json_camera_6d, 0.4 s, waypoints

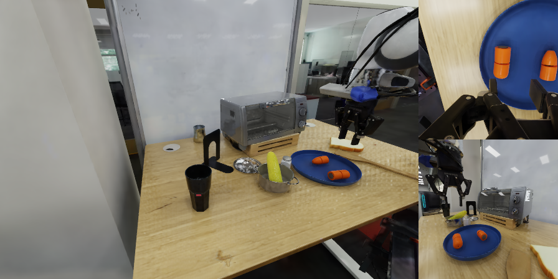R 463 -2 559, 4 91 41, -15 -40 90, 44. Camera 413, -4 -91 -41
{"arm": {"position": [0.463, -0.002, 0.559], "rotation": [-0.988, 0.094, -0.122, -0.149, -0.403, 0.903], "gripper": 0.044}}

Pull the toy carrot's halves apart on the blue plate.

{"done": true}
